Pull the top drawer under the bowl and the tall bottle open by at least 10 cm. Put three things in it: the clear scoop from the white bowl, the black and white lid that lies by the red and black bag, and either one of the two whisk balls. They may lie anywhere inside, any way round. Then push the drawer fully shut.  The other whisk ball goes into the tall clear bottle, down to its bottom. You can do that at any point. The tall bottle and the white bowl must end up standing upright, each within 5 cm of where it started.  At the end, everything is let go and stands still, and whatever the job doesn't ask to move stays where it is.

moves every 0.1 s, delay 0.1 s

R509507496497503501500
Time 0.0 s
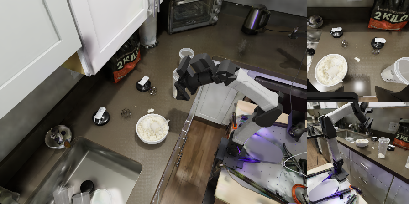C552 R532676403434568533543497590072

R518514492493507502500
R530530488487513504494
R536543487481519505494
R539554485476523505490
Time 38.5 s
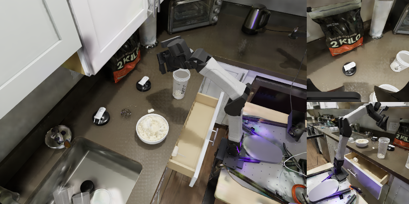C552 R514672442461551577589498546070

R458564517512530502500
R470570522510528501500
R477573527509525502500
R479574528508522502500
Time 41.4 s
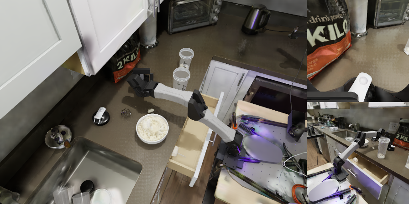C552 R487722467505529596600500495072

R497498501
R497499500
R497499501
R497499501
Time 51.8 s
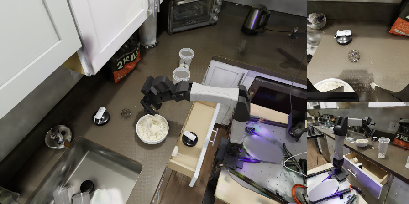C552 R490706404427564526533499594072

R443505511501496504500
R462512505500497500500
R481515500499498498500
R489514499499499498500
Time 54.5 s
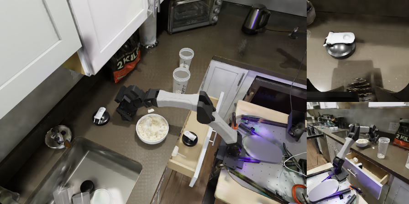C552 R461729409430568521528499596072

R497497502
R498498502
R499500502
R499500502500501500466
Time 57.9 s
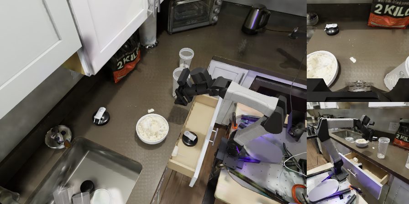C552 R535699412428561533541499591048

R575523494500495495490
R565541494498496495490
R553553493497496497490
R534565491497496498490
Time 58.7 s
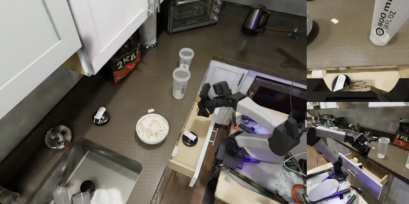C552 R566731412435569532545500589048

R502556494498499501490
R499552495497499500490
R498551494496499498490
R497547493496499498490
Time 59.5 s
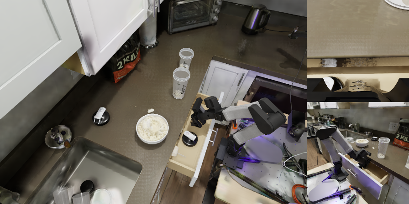C552 R562761415435569531543500590048

R504533491
R502521494500500501490
R500511496502500502490
R500503496503500502490
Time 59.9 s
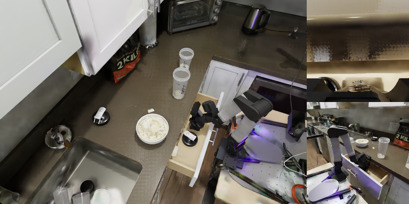C552 R561770416434568532544500590048

R502503494
R505504492
R505503492
R505502492
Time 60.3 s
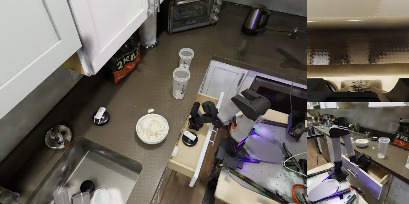C552 R560770417434567533544499590048

R505502492
R503500495
R503500495
R502500496
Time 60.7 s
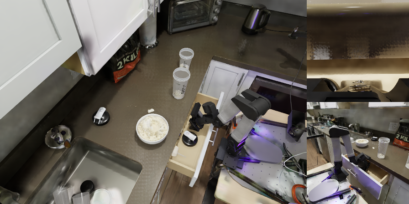C552 R561770416434567534544498590048

R501500498
hold
hold
hold
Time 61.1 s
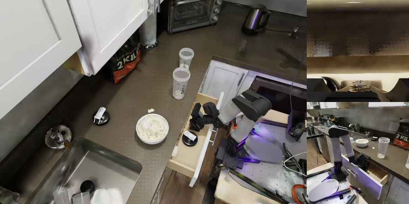C552 R562770415434567533544498590048

R500500499499500500515
R500500500500500500515
R499500500500500500511
R498498502
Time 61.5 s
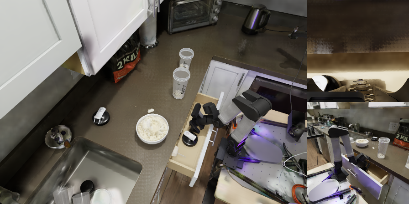C552 R562771414434568533544499590063

R498499502
R498498503
R498499502
R497486506504500502500
R496473510507500504500
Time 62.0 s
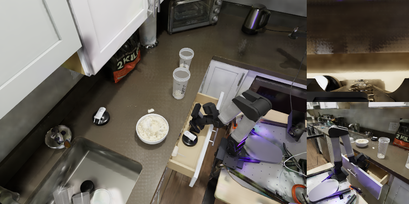C552 R562771414434568533544499590060

R499461510507500504500
R503457508506499502500
R505453507505499501500
R505448510506499501500
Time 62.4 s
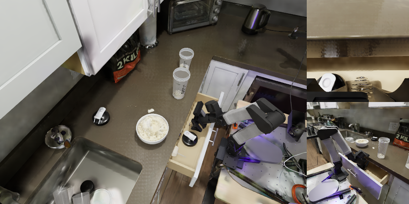C552 R564762412434568533544499590061

R507445508506499501500
R510444506505499500500
R515442503503502499490
R518441502502505497490
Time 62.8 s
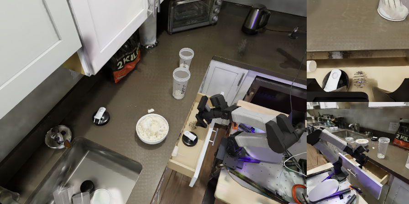C552 R569748410437571532545499589058

R524446499501507496478
R530452497501510493486
R536469496500511492475
R539482497500511491493
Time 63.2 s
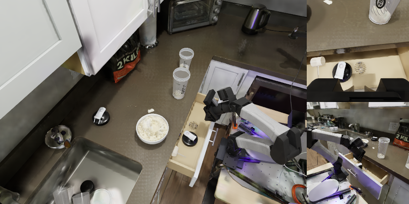C552 R577734405445577532552501586024

R537491498500509492492
R535500498499507492496
R534506497499507493487
R536512494497507493500
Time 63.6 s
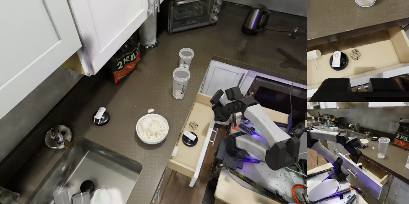C552 R590733402456583534562501578003

R525511495498504494505
R516524493496501495500
R512534493495501496500
R514540492494504496500
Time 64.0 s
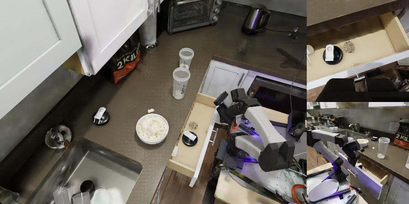C552 R597738400462586534567501574000

R510541496496503497500
R505542501498502497500
R503530500
R496518501499502500500
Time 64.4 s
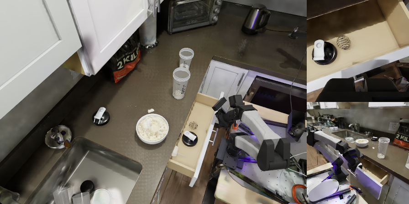C552 R599751401465587534570500572000

R487508509503502502500
R481503511504501503500
R481502506502500503500
R480503506502499504500
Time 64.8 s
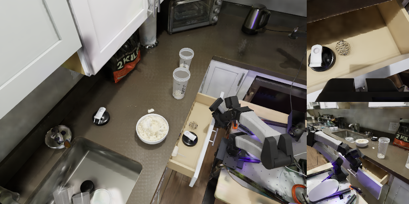C552 R594752405463584539568497573000

R473502510503496508500
R465501514505494511500
R461500516506492512500
R461500514505492512500
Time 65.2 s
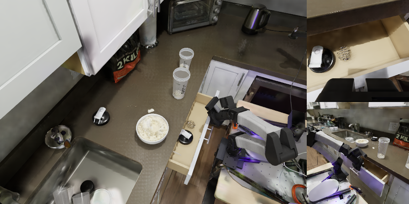C552 R586753410456579543565495576000

R465500512503492511500
R467499511503492511500
R466499511504491511500
R466498512504491511500
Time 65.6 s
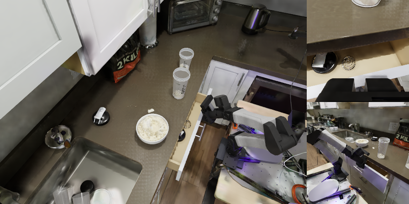C552 R575753416444570544559497581000

R466497513504491511500
R468496512504491511500
R471496511504492510500
R475496509503493509500
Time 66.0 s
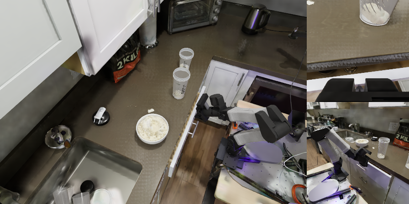C552 R565753421433561543553497585000

R480496506502494507500
R483496505502494506500
R485496505502495505500
R485495505501495505500
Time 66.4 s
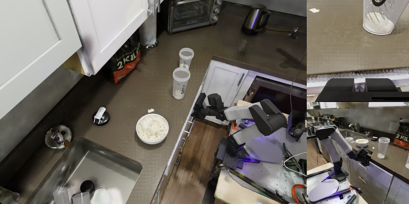C552 R560753423428556542549498587000

R486495505501495505500
R485495505501495505500
R485495506501495505500
R486494505501496504500
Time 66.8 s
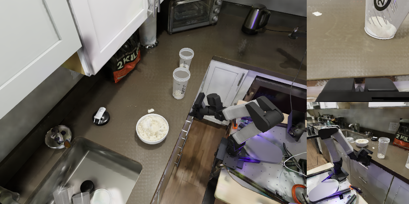C552 R557753424425552541547498588000

R488494504501496503500
R490493504501497503500
R490493504501497503500
R490493504501497503500
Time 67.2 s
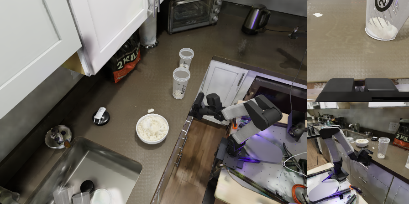C552 R556753425424551540546498589000

R491494503501497502500
R491493503501497502500
R491493503501497502500
R491493504501497502500
R491493503501497502500
R491493503501497502500
R491493503501497502500
R491493504501497502500
R491493503501497502500
R497484501503496502512
R504476498506495503512
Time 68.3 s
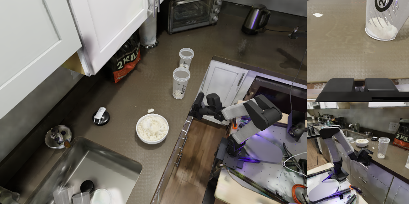C552 R556753424424552540546499589002

R517472494507495501531
R530475491506496498522
R539488486502497494535
R539494486500496494519
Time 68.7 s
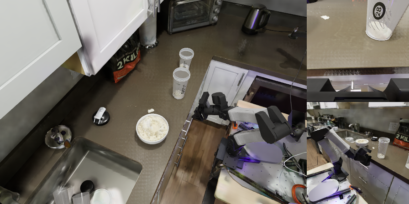C552 R564748420425554539545498589043

R530497488500496495521
R522497493500497497507
R510493500503496499506
R503491504504497500500
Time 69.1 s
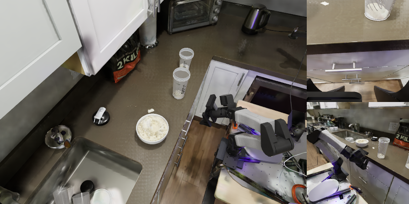C552 R575750414429562535546502589068

R499490507505497501500
R499490507504498502500
R499490506503498502500
R499490506503499502500
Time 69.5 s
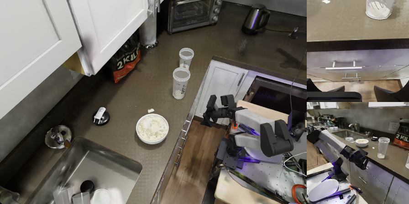C552 R575750414429561535544501590068

R498492506503499501500
R499495504
R500497502
R500498502
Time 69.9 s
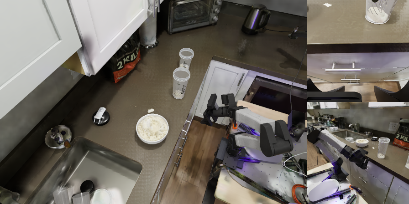C552 R575748415428560535543499590068

hold
hold
hold
hold
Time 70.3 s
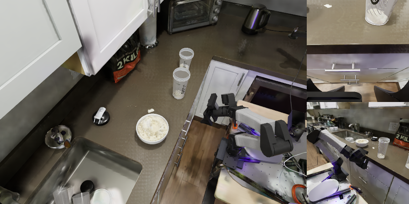C552 R575747415428560535543499590068

hold
hold
hold
hold
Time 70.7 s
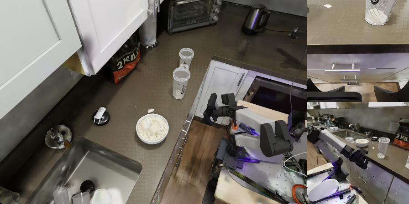C552 R575747415428560535543499590068

hold
hold
hold
hold
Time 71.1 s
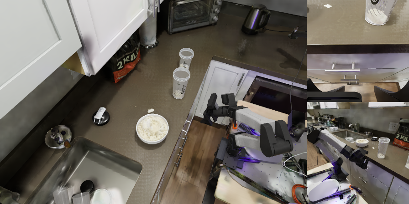C552 R575747415428560535543499590068

hold
hold
hold
hold
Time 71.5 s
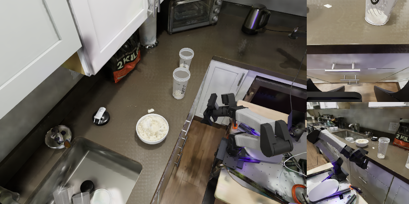C552 R575747415428560535543499590068

done
